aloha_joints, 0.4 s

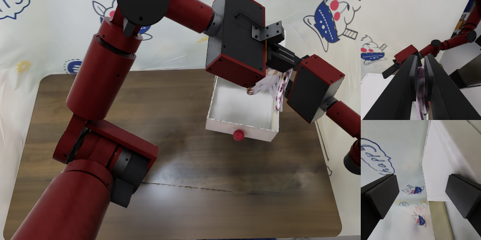R joints 127 -126 -71 -46 43 20 4, 573 18 270, 83 53 -18, -15 -10 -98, 66. L joints -144 -91 121 -87 -77 86 36, 454 84 444, -9 -87 -49, -100 10 0, 9. Camera 152 247 831, 42 4 -91, 3 -100 -3
[-2.517, -1.582, 2.113, -1.523, -1.349, 1.494, 0.620, 0.11, 2.221, -2.190, -1.235, -0.800, 0.749, 0.352, 0.062, 0.85]

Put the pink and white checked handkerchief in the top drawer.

[-2.517, -1.582, 2.113, -1.523, -1.349, 1.494, 0.620, 0.00, 2.220, -2.191, -1.231, -0.799, 0.745, 0.355, 0.065, 0.85]
